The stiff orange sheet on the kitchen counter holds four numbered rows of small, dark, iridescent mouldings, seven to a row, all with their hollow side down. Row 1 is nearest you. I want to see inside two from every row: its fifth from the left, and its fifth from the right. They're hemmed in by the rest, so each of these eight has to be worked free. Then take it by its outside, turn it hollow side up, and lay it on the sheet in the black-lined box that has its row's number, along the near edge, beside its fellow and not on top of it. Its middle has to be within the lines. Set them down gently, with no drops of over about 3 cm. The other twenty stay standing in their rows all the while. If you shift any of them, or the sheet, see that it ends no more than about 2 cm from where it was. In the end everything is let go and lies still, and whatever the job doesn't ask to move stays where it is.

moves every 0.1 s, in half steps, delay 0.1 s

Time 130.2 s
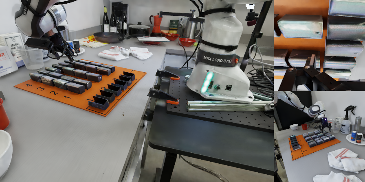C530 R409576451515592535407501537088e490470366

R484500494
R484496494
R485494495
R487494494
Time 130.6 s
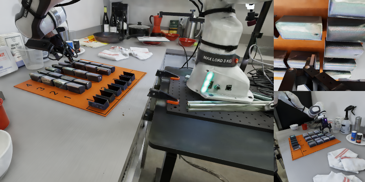C530 R408577451515592535407501537088e490471366

R487494494
R490496494
R492498493
R497500495
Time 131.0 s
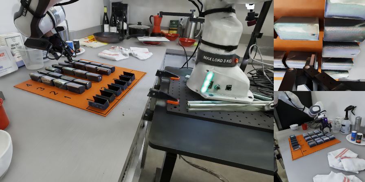C530 R407576451515592535407501538088e490471367

R498500496
hold
hold
R501510496500502500500
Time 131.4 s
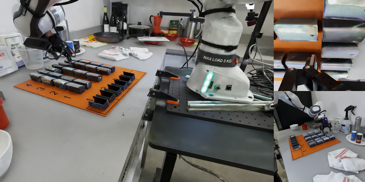C530 R407577451515593535408500538088e490471367

R501520496500504500500
R501528496500504500494
R500532500500502500494
R499526504503500500489
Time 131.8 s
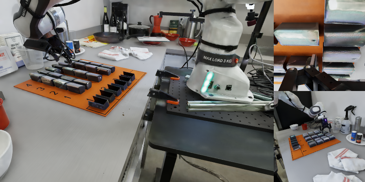C530 R407579450515593533408501540084e490471367

R498520509503500500494
R496512507503500500481
R495508506503500500486
R495504506503498500479
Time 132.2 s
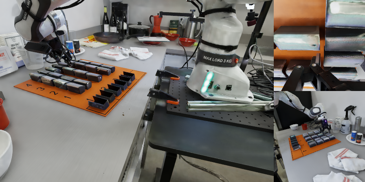C530 R407581450516593533408501540069e489473368

R498502506503498500487
R497492500503498500487
R497480497503500500487
R495452493497500503490
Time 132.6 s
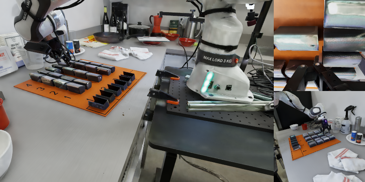C530 R407581450515593533408501540064e489472368

R496426489493500505490
R523410486478500510490
R551404481464498514490
R586424480458496514490
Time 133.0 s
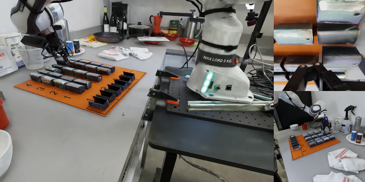C530 R405574450512595530409499541064e490468369

R610448477458496514490
R621470470458496514490
R595488466471494512490
R595494466473494513490
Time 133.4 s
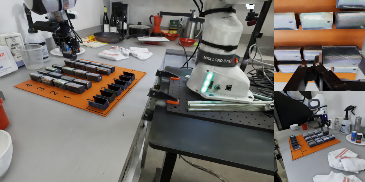C530 R416566450506599512409501542064e494452371

R597496468474494515490
R608498470470494516490
R590494475475494513490
R593490475474494515490
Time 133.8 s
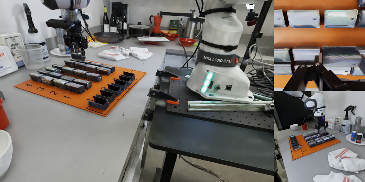C530 R428567448502600499409502541064e499443374

R595490474474496517490
R606492473471496518490
R590492475477496514490
R593492475477496514490
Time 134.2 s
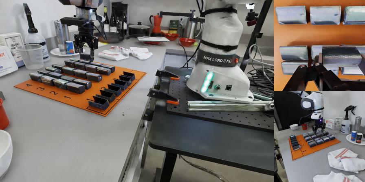C530 R440566447496599486409502541064e504435380

R597492471476496516490
R608494467471494515490
R591494468475496513490
R593492467474496515490
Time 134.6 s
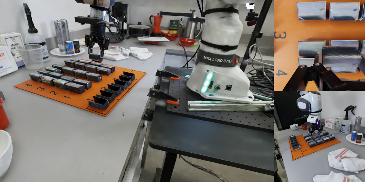C530 R451566447490596475409501540064e509429386

R594492465471496515490
R607494463468496515490
R589494468475496513490
R590494467475496513490
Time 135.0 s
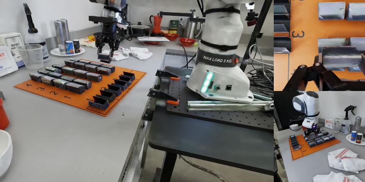C530 R463566446485591462408501540064e513425392

R592494464473496516490
R595496461470496516490
R604498463464498517490
R608500464460498518490
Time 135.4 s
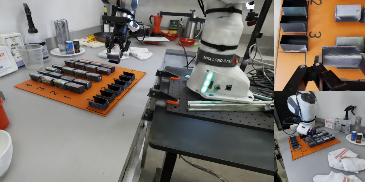C530 R475565444480584450408501539064e517423399

R584502467468500515490
R580524472467498516490
R577546469463496515490
R572568469457496516490
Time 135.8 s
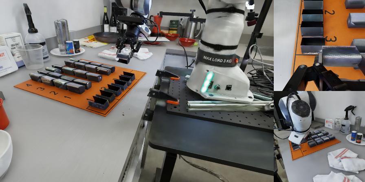C530 R487564442472571436408499540064e519425409

R567582478454496516490
R547572485467496511490
R535568488475496507490
R523562486482494506490
